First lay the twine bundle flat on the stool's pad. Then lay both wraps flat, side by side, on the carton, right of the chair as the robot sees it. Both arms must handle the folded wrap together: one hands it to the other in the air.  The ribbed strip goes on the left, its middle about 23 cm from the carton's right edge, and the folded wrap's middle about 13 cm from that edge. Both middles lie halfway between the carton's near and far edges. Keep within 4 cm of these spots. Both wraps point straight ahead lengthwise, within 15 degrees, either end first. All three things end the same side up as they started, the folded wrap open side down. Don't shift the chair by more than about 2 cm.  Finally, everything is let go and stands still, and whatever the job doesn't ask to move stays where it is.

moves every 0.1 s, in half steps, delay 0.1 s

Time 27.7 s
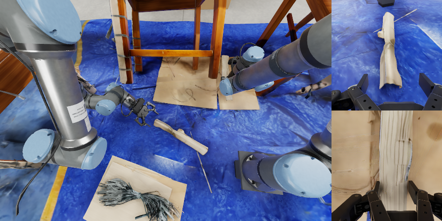C569 R593693368500599512600500496052 L474691306570557458449500414088

hold
R501512502498500501490 L520508491501502502500
R503526503 L542516485501504502500
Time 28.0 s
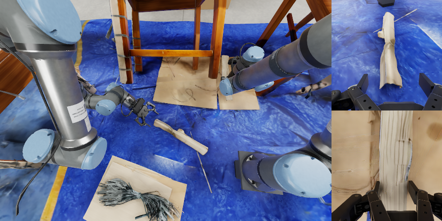C569 R593693368500599512600500496052 L474691306570557458449500414088

R505534502496500500490 L561524474
R503530503 L564528472498504501500
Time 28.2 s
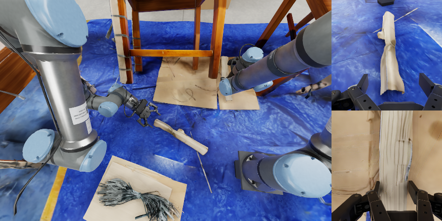C569 R593696368500599511600500496052 L480693304569558457447500415088

R501516502497500499515 L556528470
R500506500500500500515 L549526473
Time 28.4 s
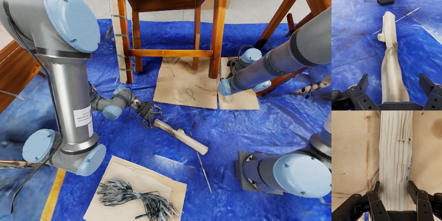C569 R593698368500599510600500496052 L485696302569558456447499415088

R501498502500500500515 L533520476
R500498500500500500510 L525514482
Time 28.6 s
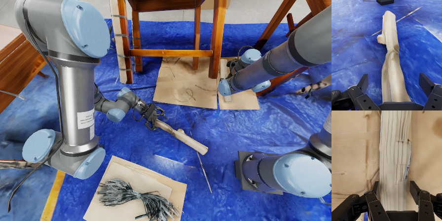C569 R593698368500599510600500496068 L489698299569558456447499415088

L511508491
L505504497
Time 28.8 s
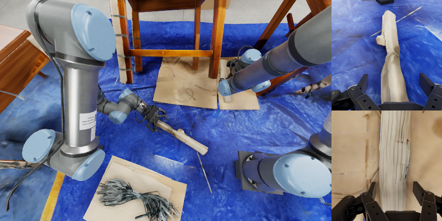C569 R593698368501599510600500496067 L490699298569558456447499415088

L502500499500502500460
L502500499500502500460
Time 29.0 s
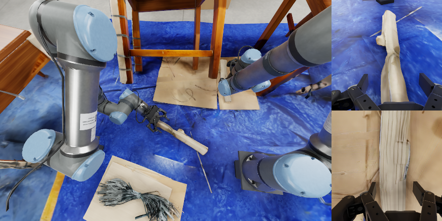C569 R593698368500599510600500496067 L490699298569558456447499416087

L502498499502502499460
L500500500502500499460
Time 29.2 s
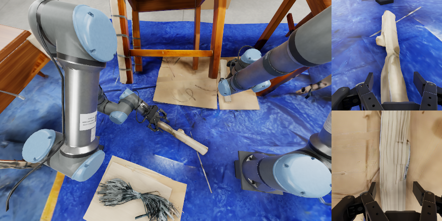C569 R593698368500599510600500496067 L490699298568558456446499416057

L499500498500500500460
L499500498500500500460
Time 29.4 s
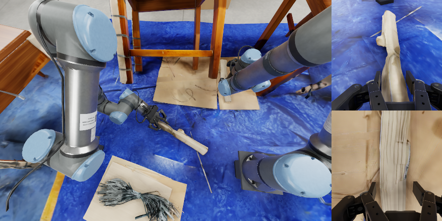C569 R593698368500599510600500496067 L490699298569558456446500416039

L500500500500500500461
L501500502500500500462
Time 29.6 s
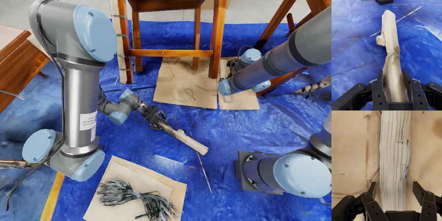C569 R593698368500599510600500496067 L490699298569558456446500416038

L500500500500500500462
L500500500500500500462
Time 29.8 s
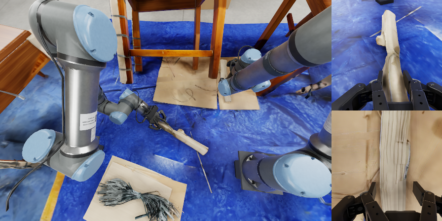C569 R593698368500599510600500496067 L490699298568558456446499416038

hold
hold
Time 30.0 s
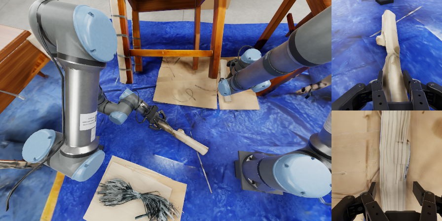C569 R593698368500599510600500496067 L490699298569558456446500416038

hold
L500488500
L500478500
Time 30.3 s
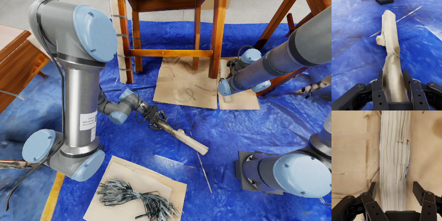C569 R593698368500599510600500496067 L490698298568558456446500416038

L495462503497500495490
L489456505496498491490
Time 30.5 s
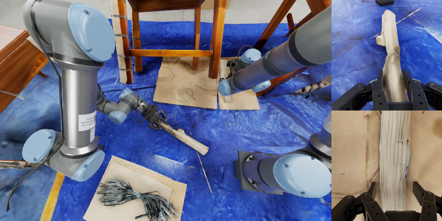C569 R593698368500599510600500496067 L490696298569558455446499416038

L479458512490496483490
L472466515488496479490
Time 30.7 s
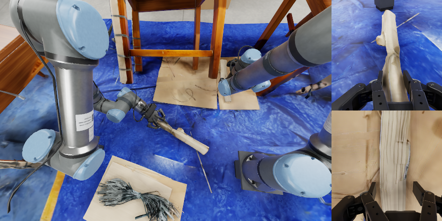C569 R593698368501599510600500496067 L488691299571553455447500415038

L463472526484494470490
L459472530482494466490
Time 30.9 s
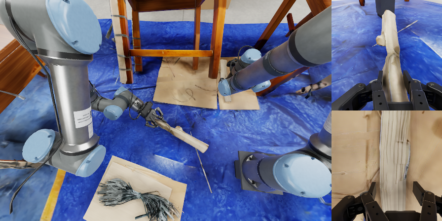C569 R593698368501599510600500496067 L485689300576545453448500415038

L458474548482496466490
L459474559483500468490
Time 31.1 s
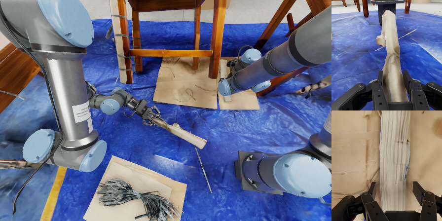C569 R593698368501599510600500496067 L481687303581533452449500414038

R499480498500500500507 L472476577487506477490
R500460496500500500507 L483476587490508483490
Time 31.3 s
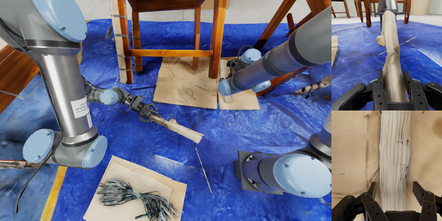C569 R593698368501600510600500496068 L478684310583523450448500414038

R498432486503500501507 L496482592497514495490
R496422478504498500500 L502482594501516502490
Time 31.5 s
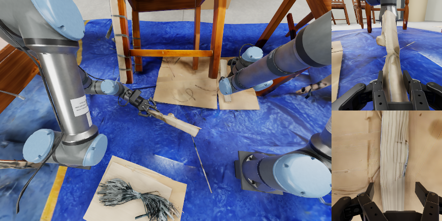C569 R593692367500599510600500496074 L478682318582520446445500416038

R485414449512492501500 L503486593506518508490
R477414427516486501500 L502484594508518512490
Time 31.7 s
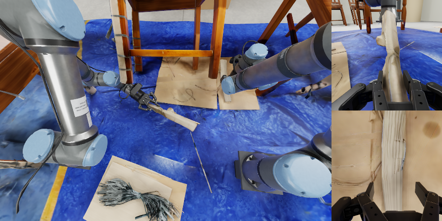C569 R593684364500599513600500497074 L478681327578523442440500420038

R460418399523482503500 L496484592510520513490
R451422393525480502500 L494482591513520514490
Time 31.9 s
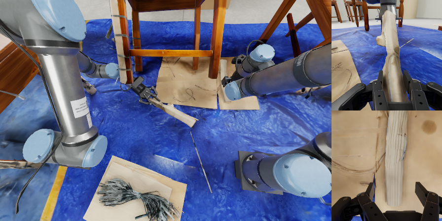C569 R590677355499598519600501503074 L478680335574528438436500423038

R427432395526476503500 L490484588514520516490
R413438402524476504500 L487484587516520515490
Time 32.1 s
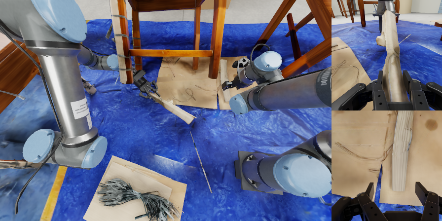C569 R584670345496596527600501510074 L477678343568533435431500428038

R388448420520476504500 L484484585516520517490
R378454431517476503500 L480484582516518515490
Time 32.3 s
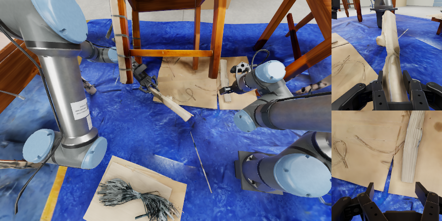C569 R575665336493594533598501518074 L476676351562540433426501432038

R363464451512476501500 L481488573513516514490
R359470457510476502500 L481488568514514511490
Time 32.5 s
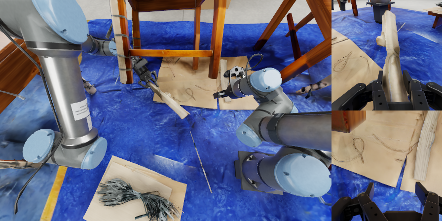C569 R563662331489592537597501526074 L474675358557546432423500436038

R351476474507478501500 L484492556511514510490
R348478482505478502500 L483492550511512510490
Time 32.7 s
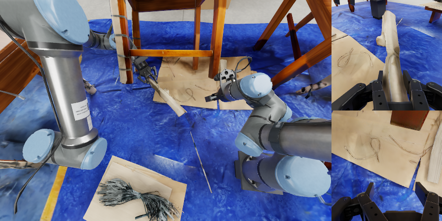C569 R550659328486592538595501532074 L472674364552551431420500440038

R350484494503480501500 L486492542508510507490
R353490497502480499500 L487494535508508507490
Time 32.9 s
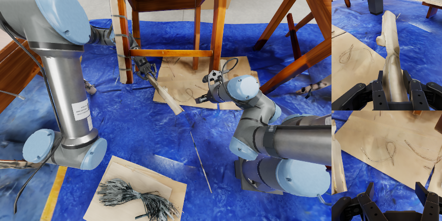C569 R536658328483591538592501539074 L471673368548554431418500443038

R366494505502482499500 L490498527506506504490
R375496507502482499500 L494500520506504504490
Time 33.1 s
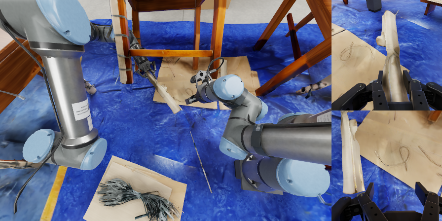C569 R523657328481591537590500544074 L470673371546557431417499444038

R394496509500484500500 L496502511
R404498507500486500500 L498500505
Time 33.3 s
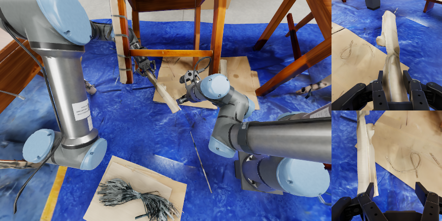C569 R513656329479591537587500549074 L469673372545558432417500445038

R421498506500490500500
R432500505500490500500
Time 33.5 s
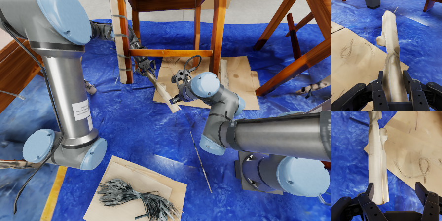C569 R506656329478591536586500552074 L469673372545558432417500445037

R448500506500492500500
R459502506500494500500
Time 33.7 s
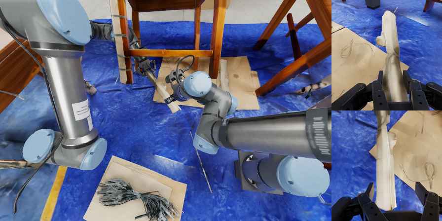C569 R500656330477591535584500554074 L469673372545558432417500445037

R477502502
R489500501
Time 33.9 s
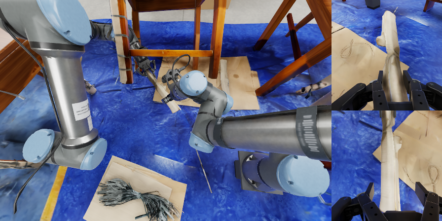C569 R498656330477591535584500555074 L469673372545558432417500445037

hold
hold
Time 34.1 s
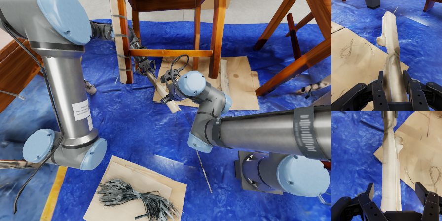C569 R498656330477591535584500555074 L469673372545558432417500445036

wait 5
R493522508500500500493
R485544516500500500493
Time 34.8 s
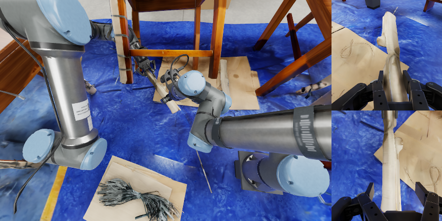C569 R497657330477591535584500555074 L469673372545558432417500445036

R480566523500502500494
R479570525
